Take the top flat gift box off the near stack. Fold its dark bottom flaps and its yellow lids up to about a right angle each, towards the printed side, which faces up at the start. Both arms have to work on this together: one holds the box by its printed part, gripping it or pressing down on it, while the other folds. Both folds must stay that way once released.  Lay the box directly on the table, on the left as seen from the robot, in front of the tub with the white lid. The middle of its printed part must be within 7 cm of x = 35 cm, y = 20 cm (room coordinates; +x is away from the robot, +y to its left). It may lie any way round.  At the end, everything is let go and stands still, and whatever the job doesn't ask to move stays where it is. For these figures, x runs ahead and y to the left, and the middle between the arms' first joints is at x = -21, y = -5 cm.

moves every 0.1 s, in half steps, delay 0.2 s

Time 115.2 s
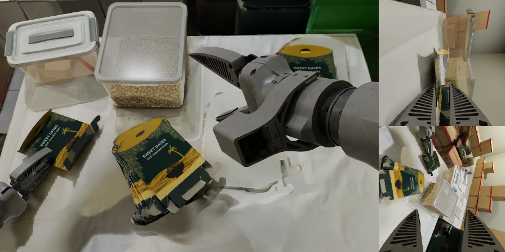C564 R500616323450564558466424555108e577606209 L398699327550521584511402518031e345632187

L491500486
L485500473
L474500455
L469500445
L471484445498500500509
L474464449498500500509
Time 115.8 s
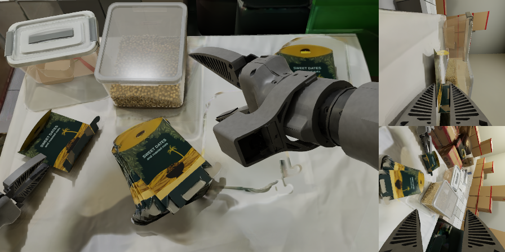C564 R500616323450564558466424555108e577606209 L394699321550521584511402518031e343629182

L482440459498500500525
L488428467498502500521
L499454478498502500512
L505490488e503496486
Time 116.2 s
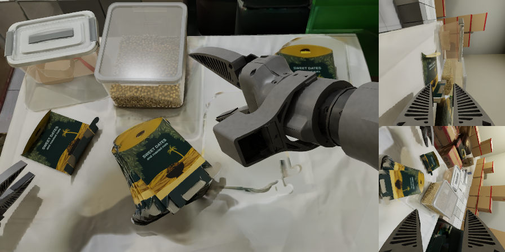C564 R500616323450564558466424555108e577606209 L389689314550521584511402518053e341622174

L502502496e506506494
hold
hold
hold
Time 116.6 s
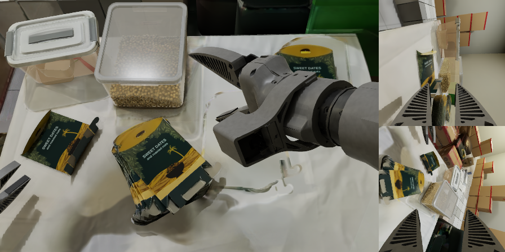C564 R500616323450564558466424555108e577606209 L389686311550522584511402519059e340619170

hold
hold
hold
hold
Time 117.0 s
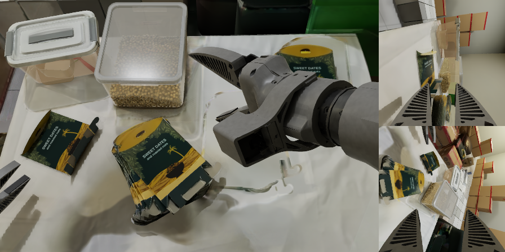C564 R500616323450564558466424555108e577606209 L389686311550522584511402519059e340619170

hold
hold
hold
hold
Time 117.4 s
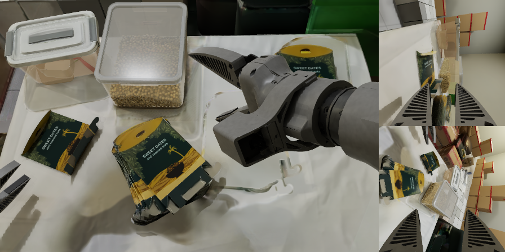C564 R500616323450564558466424555108e577606209 L389686311550522584511402519059e340619170

hold
hold
hold
hold
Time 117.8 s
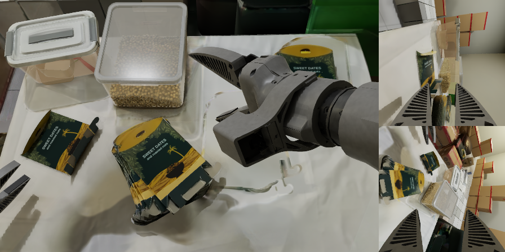C564 R500616323450564558466424555108e577606209 L389686311550522584511402519059e340619170

done
